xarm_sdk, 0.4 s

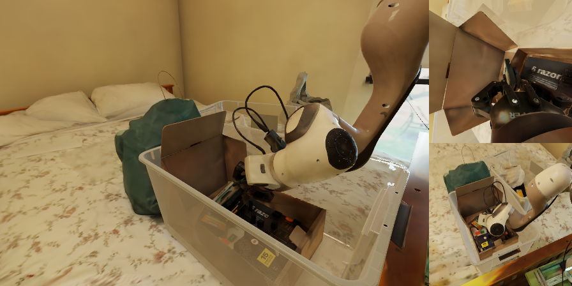R 507 383 51, 72 -11 -68, -68 -31 -67, 31. Camera 168 783 441, 68 -60 -42, -66 -75 -1
arm.set_servo_cartesian([506.6, 382.8, 50.9, -135.7, -17.4, -81.5])
arm.set_gripper_position(300)

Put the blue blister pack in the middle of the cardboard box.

arm.set_servo_cartesian([500.6, 382.7, 83.9, -135.4, -16.2, -83.1])
arm.set_gripper_position(1)
